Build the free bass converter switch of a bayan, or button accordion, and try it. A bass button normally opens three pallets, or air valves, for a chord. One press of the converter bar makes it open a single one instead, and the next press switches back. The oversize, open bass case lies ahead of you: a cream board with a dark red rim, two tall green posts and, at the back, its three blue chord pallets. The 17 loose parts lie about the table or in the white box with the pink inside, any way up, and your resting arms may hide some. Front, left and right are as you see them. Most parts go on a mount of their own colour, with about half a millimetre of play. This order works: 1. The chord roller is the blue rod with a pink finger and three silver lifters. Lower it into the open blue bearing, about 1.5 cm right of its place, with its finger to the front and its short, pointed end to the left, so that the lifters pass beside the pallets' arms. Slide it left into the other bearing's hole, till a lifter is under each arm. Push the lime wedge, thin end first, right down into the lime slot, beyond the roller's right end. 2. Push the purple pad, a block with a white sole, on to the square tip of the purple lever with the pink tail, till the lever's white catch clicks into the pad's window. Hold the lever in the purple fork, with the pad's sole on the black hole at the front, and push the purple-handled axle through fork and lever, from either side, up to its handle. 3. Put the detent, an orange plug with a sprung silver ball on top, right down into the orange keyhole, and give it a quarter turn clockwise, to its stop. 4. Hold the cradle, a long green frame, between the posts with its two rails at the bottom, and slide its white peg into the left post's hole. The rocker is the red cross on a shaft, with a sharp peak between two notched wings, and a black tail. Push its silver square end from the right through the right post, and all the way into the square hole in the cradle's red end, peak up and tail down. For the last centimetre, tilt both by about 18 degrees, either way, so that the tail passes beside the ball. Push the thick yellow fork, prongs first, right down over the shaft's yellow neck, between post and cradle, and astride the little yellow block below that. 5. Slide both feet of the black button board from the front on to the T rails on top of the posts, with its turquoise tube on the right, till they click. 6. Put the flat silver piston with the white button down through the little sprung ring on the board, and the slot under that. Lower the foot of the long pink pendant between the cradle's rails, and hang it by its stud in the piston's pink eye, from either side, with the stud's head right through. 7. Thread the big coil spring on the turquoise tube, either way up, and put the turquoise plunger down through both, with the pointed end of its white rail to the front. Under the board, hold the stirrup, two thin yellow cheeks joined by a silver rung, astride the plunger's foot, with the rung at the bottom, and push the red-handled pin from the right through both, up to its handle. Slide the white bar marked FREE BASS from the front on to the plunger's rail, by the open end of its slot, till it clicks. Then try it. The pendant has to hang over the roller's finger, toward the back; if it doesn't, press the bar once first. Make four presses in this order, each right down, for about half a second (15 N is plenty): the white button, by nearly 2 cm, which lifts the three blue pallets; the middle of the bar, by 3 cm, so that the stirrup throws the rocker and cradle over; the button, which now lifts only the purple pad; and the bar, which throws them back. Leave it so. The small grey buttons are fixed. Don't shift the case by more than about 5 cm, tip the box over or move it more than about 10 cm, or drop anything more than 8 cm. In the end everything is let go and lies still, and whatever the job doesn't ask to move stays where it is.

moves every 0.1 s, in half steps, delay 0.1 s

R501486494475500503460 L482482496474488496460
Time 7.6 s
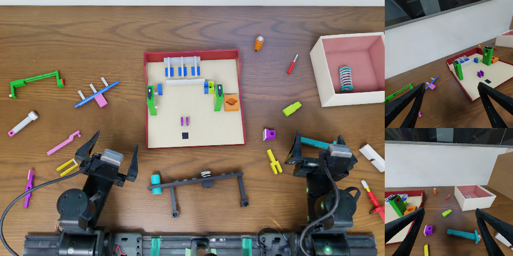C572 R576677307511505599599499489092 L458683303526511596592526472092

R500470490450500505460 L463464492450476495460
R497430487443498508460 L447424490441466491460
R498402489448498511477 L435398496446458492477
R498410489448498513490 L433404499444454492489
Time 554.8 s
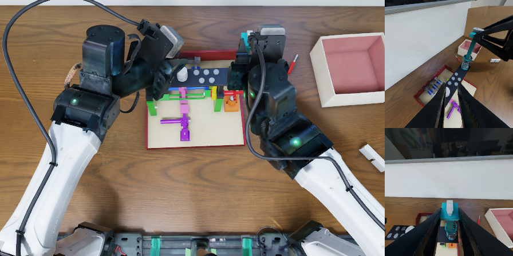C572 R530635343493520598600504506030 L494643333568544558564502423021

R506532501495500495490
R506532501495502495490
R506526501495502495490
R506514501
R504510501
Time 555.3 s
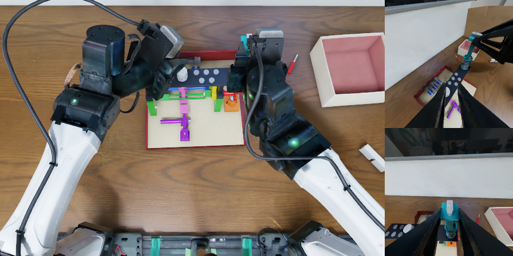C572 R530637343494522597600504506030 L494643333568544558564502423021

R504510501
R504510501
R504510501
R504510501
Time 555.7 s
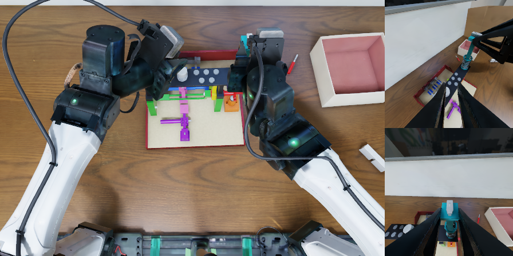C572 R530637343494521598600504505030 L494643333568544558564502423021

R502510500
R502510500
R502510500
R502510500
R502508500
R502508500
R502508500
R502508500
R502508500
R502508500
R502508500
R502508500
R502506500
R502506500
R502506500
R502504500
R502504500
R502504500
R502504502
R502504500
R502504500
R502504500
R502504502
R498502500
R494500499498498500490
R494500499
R494498499
R498498500
R502498498500500500490
hold
R504498499
R500502498
R497504495500498500490
R497506497
R497508497
R496508499
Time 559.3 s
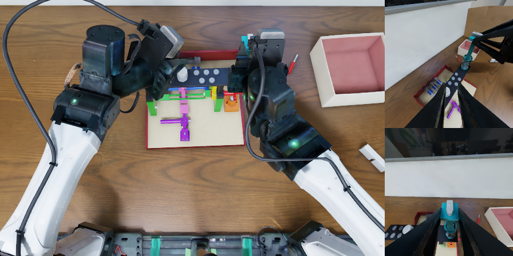C572 R530637343494520598600504505030 L494643333568544558564502423021

R496508499
R496508499
R496508499
R496508499
R496508499
R496508499
R496508499
R496508499
R496508499
R496508499
R496508499
R496508499
R496500499
R496494499
R498488500
R502480500
R502480500
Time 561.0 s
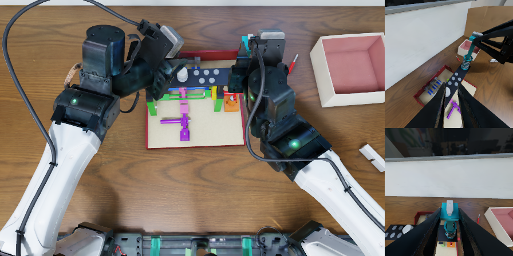C572 R531638342494522597600503505030 L494643333568544558564502423021

R500470502
R502460498507500504490
R502458498507500504490
R502460498507500504490
R502458498507500504490
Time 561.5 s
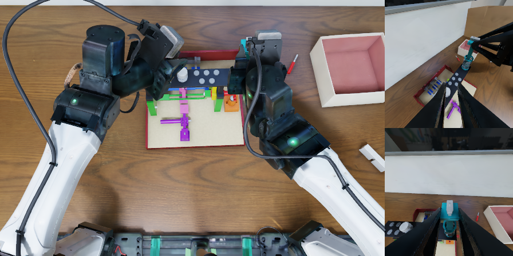C572 R531640343494525597600502506030 L494643333568544558564502423021

R502460498507500504490
R502460498507502504490
R503460497509502504490
R503460497509502504490
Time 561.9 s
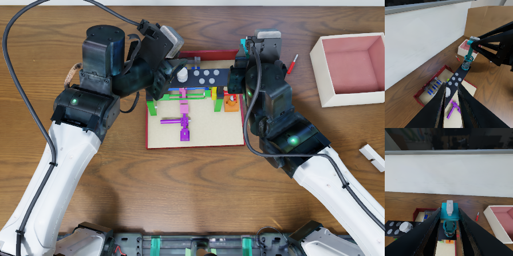C572 R530640343494526596600501506030 L494643333568544558564502423021

R503460497509502504490
R503462497509502504490
R503462497509502504490
R503462497509502504490
R503464497509502504490
R503464497507502504490
R503464497507502504490
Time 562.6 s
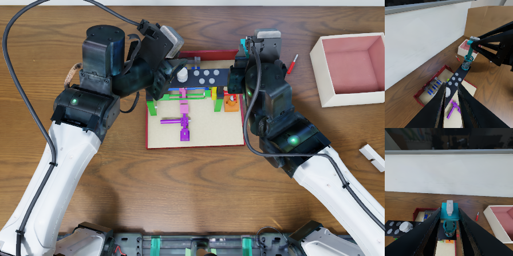C572 R530640343494526596600501506030 L494643333568544558564502423021

R503464497509502504490
R503464497509502504490
R503466497509502504490
R503466497509502504490
R503466497509502504490
R505466497509502504490
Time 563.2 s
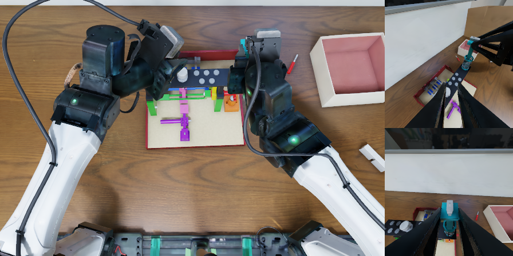C572 R530640343494526596600501506030 L494643333568544558564502423021

R505472497507502504490
R496502499
R489528506494496501490
R489530506494496501490
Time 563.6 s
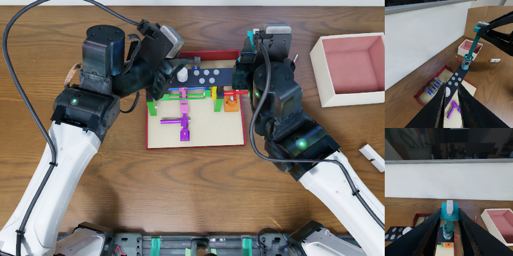C572 R532632342496520598600502504030 L494643333568544558564502423021

R489530506494496501490
R489530506494496501490
R489530506492496500490
R489528504494496501490
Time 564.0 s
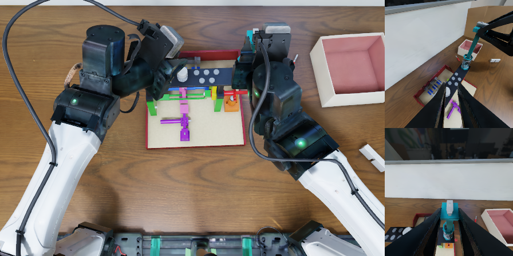C572 R532633342496520598600502504030 L494643333568544558564502423021

R492520500496496501490
R494512499
R494502499
R496500499
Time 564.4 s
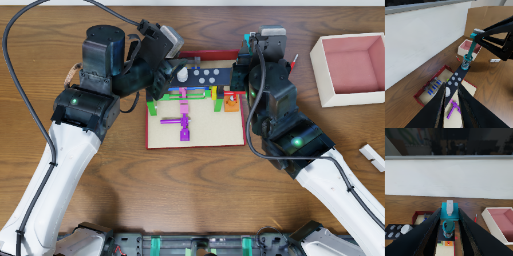C572 R532636343495522597600501504030 L494643333568544558564502423021

hold
hold
hold
hold
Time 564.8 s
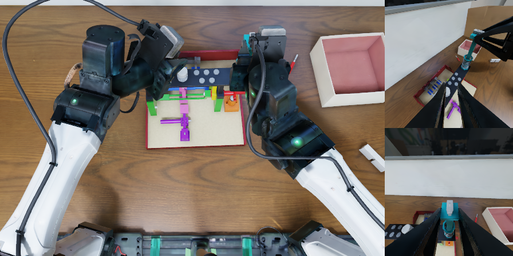C572 R531636343495522597600502505030 L494643333568544558564502423021

hold
R497498497
R495498497498498500490
R495498497
R497498497
R497496497
R498494498
R498496498
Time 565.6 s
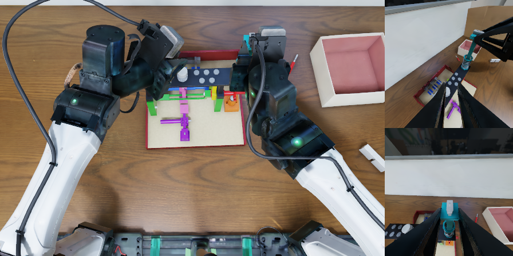C572 R531636342495523597600502505030 L494643333568544558564502423021

R498492500
R498490500
R498490500
R498490500
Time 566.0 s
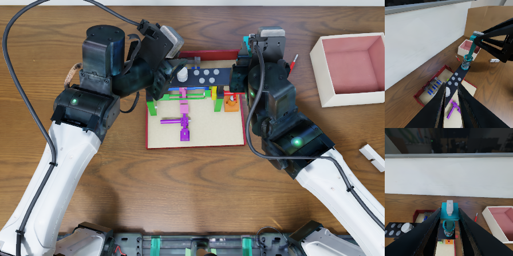C572 R531637342495524597600501505030 L494643333568544558564502423021

R498488500
R498488500
R498490500
R498496500
hold
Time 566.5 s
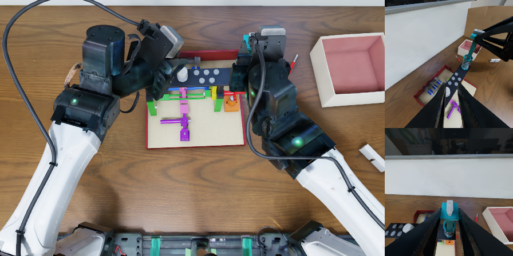C572 R531636342494523597600502505030 L494643333568544558564502423021

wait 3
R504504501
R506508501
R506508501
R506508501
R506510501
R506508501
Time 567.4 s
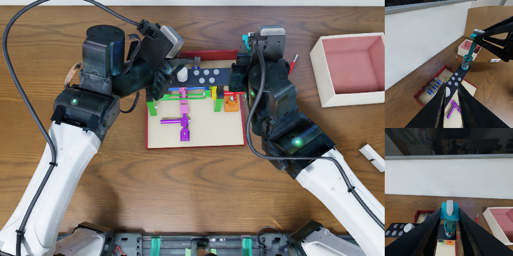C572 R531636342494523597600502506030 L494643333568544558564502423021

R506512499
R506512499
R506512499
R506506499
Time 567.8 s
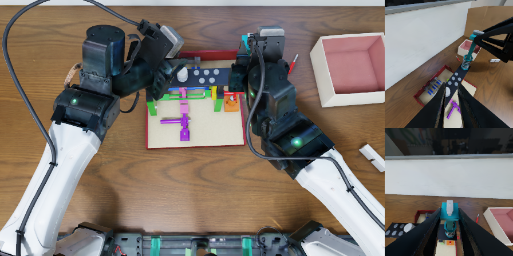C572 R530636342493523597600502506030 L494643333568544558564502423021

R506502499
R504498499
R502496498
R502496498
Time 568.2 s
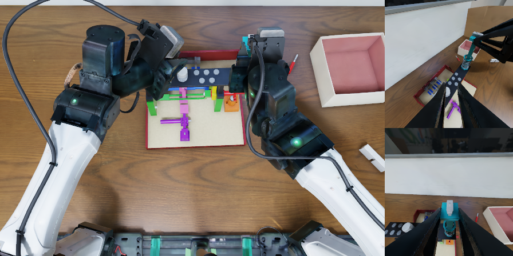C572 R531637342494524597600502506030 L494643333568544558564502423021

R502496498
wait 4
R500504500
R500506500
R500510500
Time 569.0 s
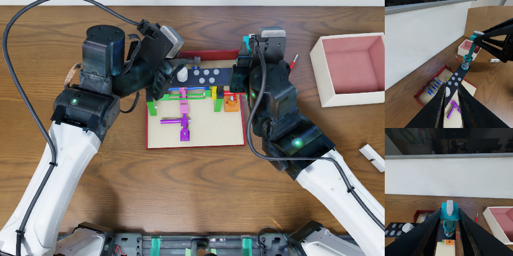C572 R531637342494523597600502506030 L494643333568544558564502423021

R500510500
R500510500
R500508500
R500506500
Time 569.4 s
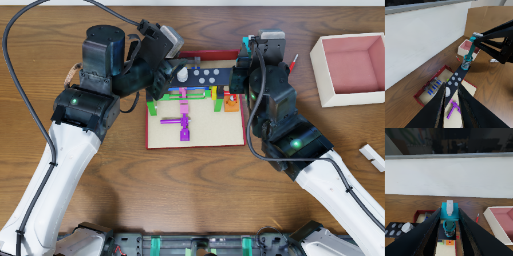C572 R531638342494523597600503506030 L494643333568544558564502423021

R500506500
R500506500
R500506500
R500504500
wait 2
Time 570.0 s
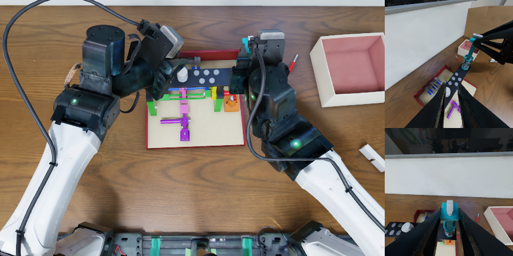C572 R531638342493523597600502506030 L494643333568544558564502423021

hold
R500512500498500500509
R500524500
R500534500
R500534500
R500532500
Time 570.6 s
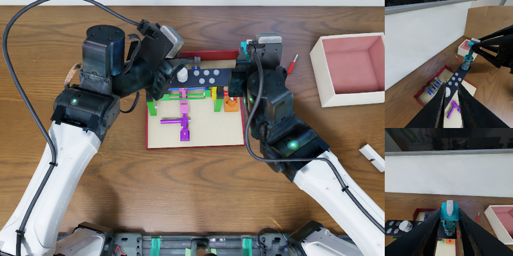C572 R531642342493524597600502507030 L494643333568544558564502423021

R500530500
R500520500
R500518500
R500526500
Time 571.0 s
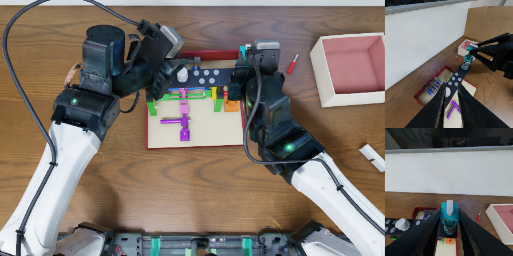C572 R531646342493523597600503507030 L494643333568544558564502423021

R500530500
R500530500
R500536500
R500542500495500497500
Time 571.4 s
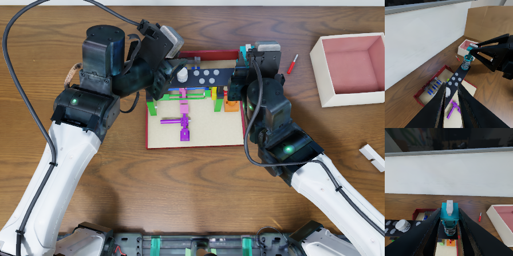C572 R531646342493520598600504507030 L494643333568544558564502423021

R500548500495500497500
R500552500493500494500
R500552500489500493500
R500552500487500493500
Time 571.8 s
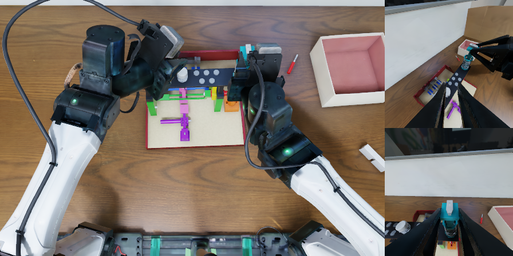C572 R531646342492517598600506507030 L494643333568544558564502423021

R500550500487500493500
R500552500487500493500
R500552500487502493500
R500552500487502493500
R500548500487500493500
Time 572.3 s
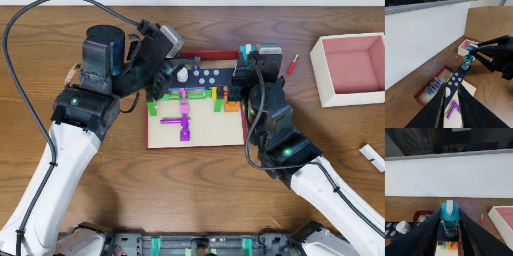C572 R531646342492516598600506507030 L494643333568544558564502423021

R500548500487500493500
R498546500487500493500
R500546500487500493500
R500546500487500493500
R500546500487500493500
R500546500487500493500
R500546500487500493500
R500546500487500493500
R500546500487500493500
R500546500487500493500
R500546500487500493500
R500500500500500500500
hold
hold
R500506500
R500506500
R500504500
R500504500
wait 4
R500510500
R500520500
R500530500
R500534500
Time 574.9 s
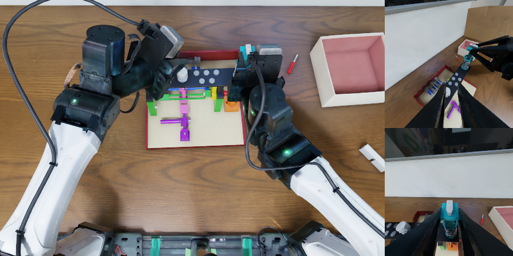C572 R531646342492515599600507507030 L494643333568544558564502423021

R500536500
R500542500493500496500
R500548500493500496500
R500554500491500494500
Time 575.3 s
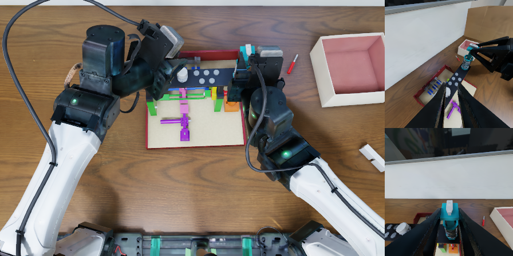C572 R531646342492512599599508507030 L494643333568544558564502423021

R500552500489500493500
R500552500487500493500
R500552500488500491500
R500552500488500491500
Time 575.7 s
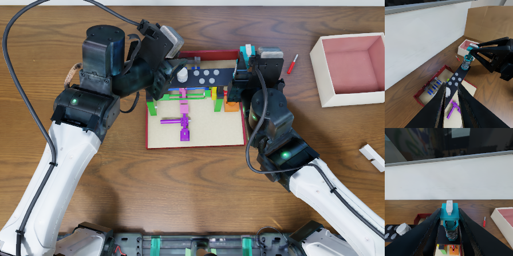C572 R531646342492510599599509508030 L494643333568544558564502423021

R500552500488500491500
R500552500487500493500
R500552500487500493500
R500552500488500491500
R500552500488500491500
R500552500488500491500
R500552500487500493500
R500552500487500493500
R502552500488502491500
R500500500500500500500
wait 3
R498502500
R496502499
R496502499
R494502499
R494510499
R494518499
R494528499
R494534499
R494538499
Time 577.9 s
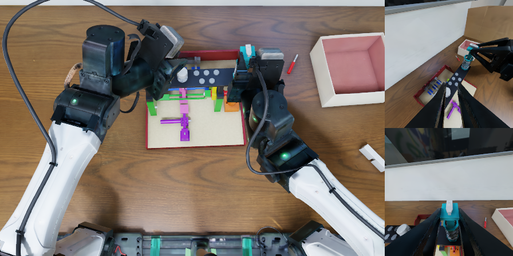C572 R531646342491508599599510508030 L494643333568544558564502423021

R494542499495498497500
R494548499493498496500
R494552499491498494500
R494552499489498493500
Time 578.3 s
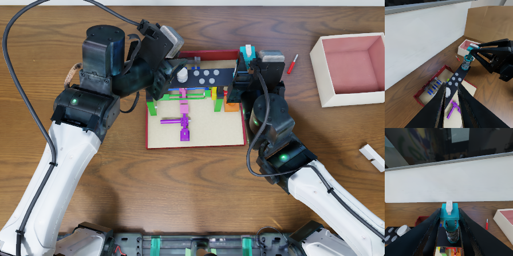C572 R531646342491505599599512508030 L494643333568544558564502423021

R494552499489500493500
R496552499487500493500
R496552499487500493500
R494550499487498493500
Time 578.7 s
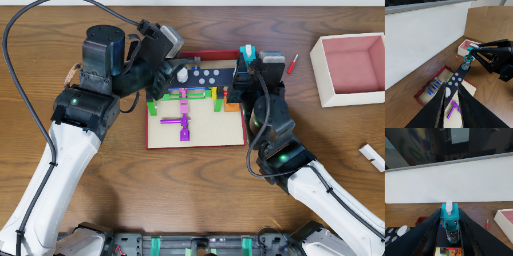C572 R531646342491505599599512509030 L494643333568544558564502423021

R494550499487498493500
R494552499487498493500
R494552499487500493500
R496550499487500493500
R496550499487500493500
R494552499487498493500
R494552499487498493500
R494552499487498493500
R500500500500500500500
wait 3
R502502500
R506502501
R506502501
R506502501
R506510501
R506520501
R506528501
R506536501
R503538503495502497500
R503542503495502497500
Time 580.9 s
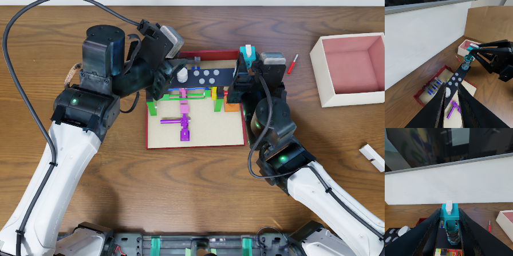C572 R531646342490502599599513510031 L494643333568544558564502423021

R503550503493502496500
R503554503491502494500
R503554503489502493500
R503554503487502493500
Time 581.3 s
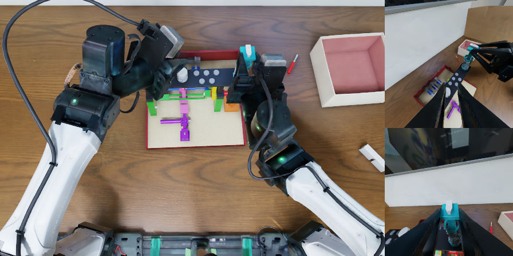C572 R531646342490499599598515510031 L494643333568544558564502423021

R503554503488502491500
R503554503488502491500
R503554503488504491500
R503554503487502493500
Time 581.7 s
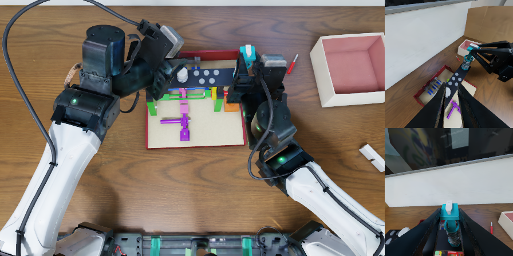C572 R531646342490499599598515510031 L494643333568544558564502423021

R503554503487502493500
R503554503488502491500
R503554503488502491500
R503554503488502491500
R503554503488502491500
R503554503486502491500
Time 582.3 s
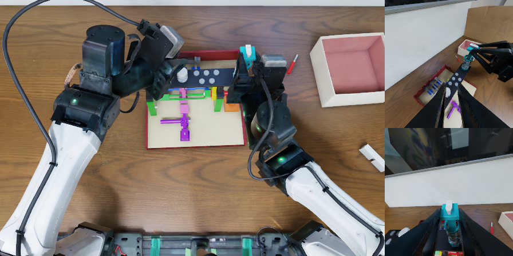C572 R531646342490498599598515510031 L494643333568544558564502423021

R503554503486504491500
R500500500500500500500
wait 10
R500512500
R500522500
R500532500
R500538500
R500544500495500497500
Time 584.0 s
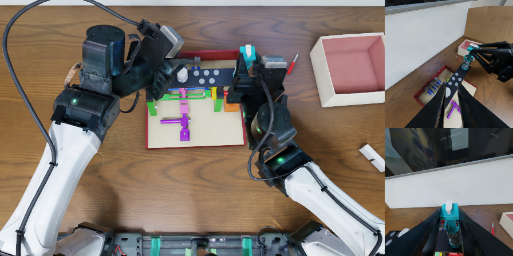C572 R531646342490496599598516511031 L494643333568544558564502423021

R500546500493500496500
R500552500491500494500
R500558500491500494500
R502558500489500493500
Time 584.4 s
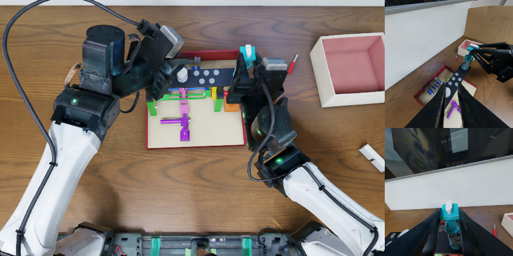C572 R531646342490493599598518511031 L494643333568544558564502423021

R502556502487502493509
R502554502488502491500
R502554500488502491500
R500554502488500491500
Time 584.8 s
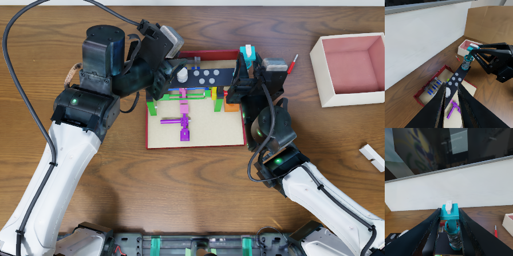C572 R531646342490492599598518512031 L494643333568544558564502423021

R500554502487500493500
R500554502487500493500
R500554500488502491500
R502554500488502491500
R500554502488502491500
R500554502486500491500
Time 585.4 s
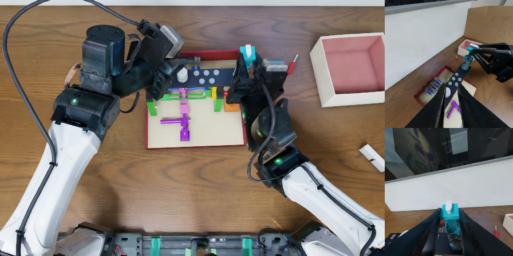C572 R531646342490492599598518512031 L494643333568544558564502423021

R500554502486500491500
R500556500486500491500
R502556500486502491500
R502556500486502491500
R500500500500500500500
hold
R500506500
R502506500
R502506500498502500514
R502506500498502500513
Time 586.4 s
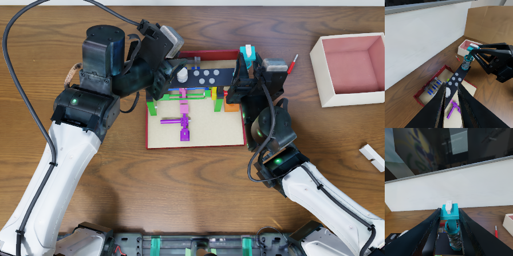C572 R531647342490493599598518511034 L494643333568544558564502423021

R502488500503502503506
R500466502509500506500
R500466502509500506500
R500468500509500506500
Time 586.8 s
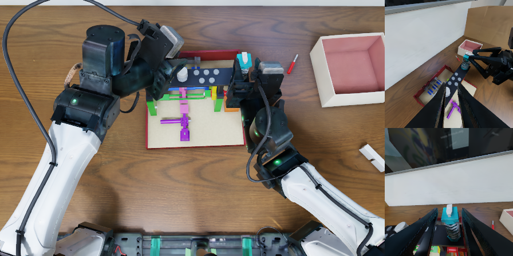C572 R531651342489497599598516511044 L494643333568544558564502423021

R498472483507500504500
R497476469505498503500
R499480469505500503500
R500496465
